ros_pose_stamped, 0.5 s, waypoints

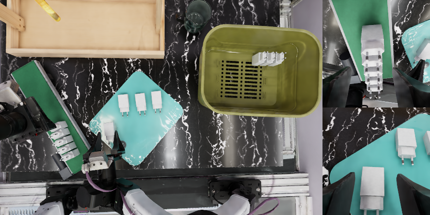R 230 168 70, 98 11 -17, 12 -99 7, 56. L 267 341 156, 12 1 -99, 38 -93 4, 56. Camera 313 0 741, 1 -4 -100, -2 -100 4
right_pose: {position: {x: 0.2304, y: 0.1676, z: 0.0704}, orientation: {x: -0.762, y: -0.068, z: -0.644, w: 0.013}}
right_gripper: {position: 0.0560}
left_pose: {position: {x: 0.2665, y: 0.3406, z: 0.1563}, orientation: {x: 0.979, y: 0.193, z: 0.059, w: 0.008}}
left_gripper: {position: 0.0562}

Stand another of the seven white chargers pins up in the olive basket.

right_pose: {position: {x: 0.2242, y: 0.1722, z: 0.0616}, orientation: {x: -0.749, y: -0.039, z: -0.661, w: 0.022}}
